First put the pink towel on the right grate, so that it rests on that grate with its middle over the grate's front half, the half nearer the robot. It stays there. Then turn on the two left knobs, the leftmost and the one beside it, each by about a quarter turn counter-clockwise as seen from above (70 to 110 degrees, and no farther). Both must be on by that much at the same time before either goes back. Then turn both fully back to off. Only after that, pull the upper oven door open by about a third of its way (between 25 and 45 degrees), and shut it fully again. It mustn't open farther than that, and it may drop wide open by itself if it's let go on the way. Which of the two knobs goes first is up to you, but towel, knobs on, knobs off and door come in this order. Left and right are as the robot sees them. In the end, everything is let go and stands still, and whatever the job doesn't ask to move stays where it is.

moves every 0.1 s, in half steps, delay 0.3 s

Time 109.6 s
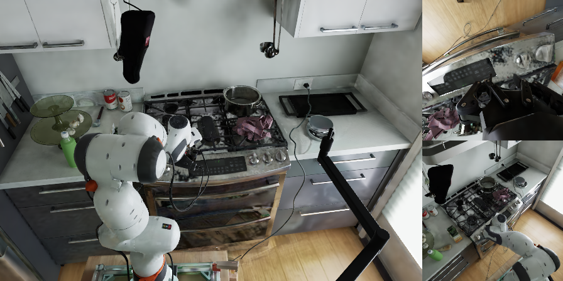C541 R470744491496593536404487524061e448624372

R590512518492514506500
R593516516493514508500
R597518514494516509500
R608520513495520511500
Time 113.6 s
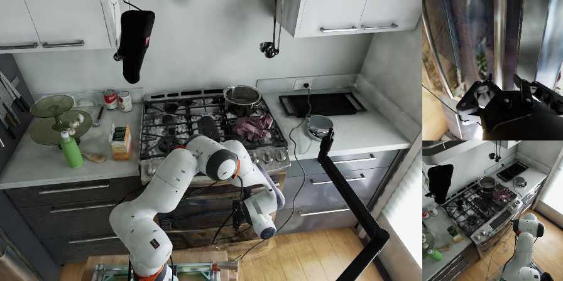C541 R542798489480537591497407537061e500668419

R515532511496498488500
R515532511497498490500
R514532509497498490500
R514532509496498491500
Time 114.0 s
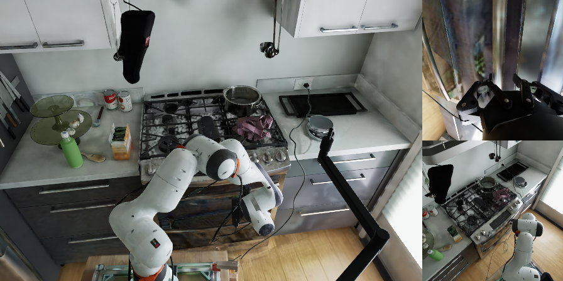C541 R542799493480537591496407537061e499669420

R516532505495496489500
R517530500495496489500
R519528496496498491500
R520528493496498491500
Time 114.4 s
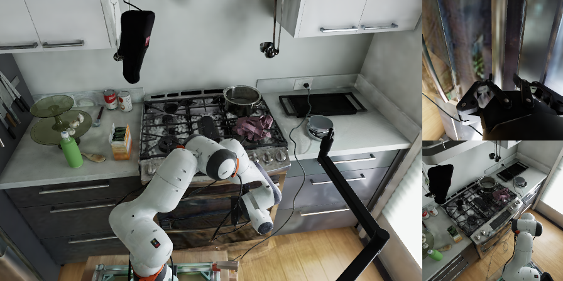C541 R541799496480537591496407536061e499670421

R519528491496498491500
R519528491497498490500
R516524491497498490500
R511518492499498491500
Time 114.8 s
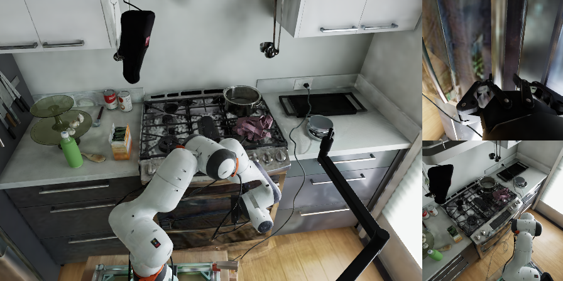C541 R541800497480537591496407537061e499670422

R508510494500498493500
R503502498
hold
R498494501
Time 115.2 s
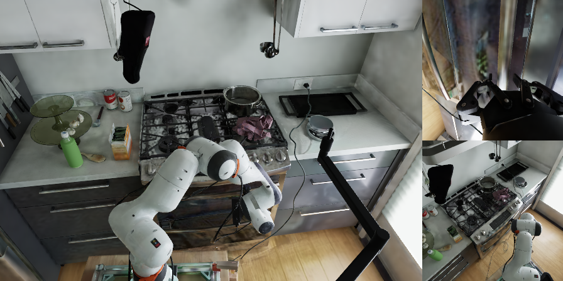C541 R543803496481539590493408538061e499672422

R497494500
R497496500
R499496498
R499496498
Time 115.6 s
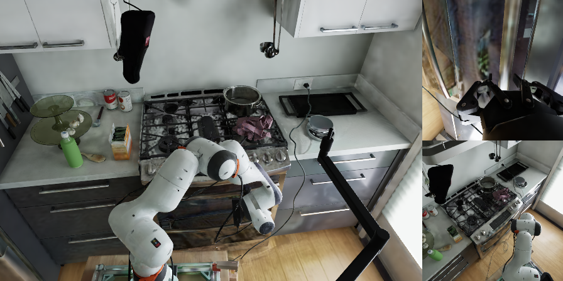C541 R544804496481539590491408538061e499673423

R499496498
R499496498
R499496498
R499496498501500502460
R497496500501500502460
R499496498501500502460
R499496498500500503460
R499498498498500501461
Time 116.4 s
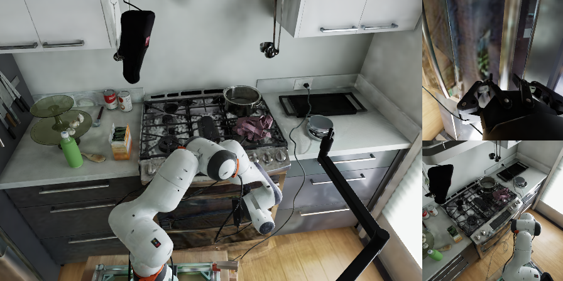C541 R544804496481539590491408538053e499673423

R498500497498500501471
R498500497498500501471
R498500497498500501471
hold
